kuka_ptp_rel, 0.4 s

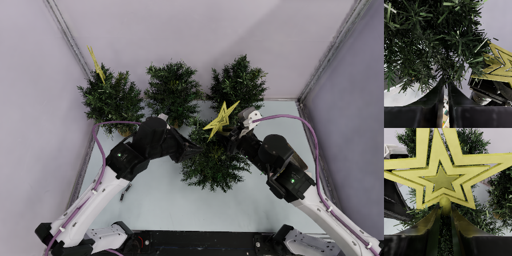R joints 42 65 71 -8 1 4, 283 -46 404, 75 66 -3, 66 -75 -7, 18. L joints -38 75 88 -46 14 -81, 241 24 366, 49 -70 -52, 31 -41 86, 5. Camera -82 33 980, 55 2 -84, 2 -100 -1

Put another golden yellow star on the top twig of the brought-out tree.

R: PTP_REL {A1 0.14, A2 0.01, A3 0.11, A4 -0.14, A5 0.30, A6 -0.02}
R: GRIP(0.0)
L: PTP_REL {A1 -0.01, A2 0.03, A3 0.22, A4 -0.19, A5 -0.01, A6 -0.01}
L: GRIP(0.0)
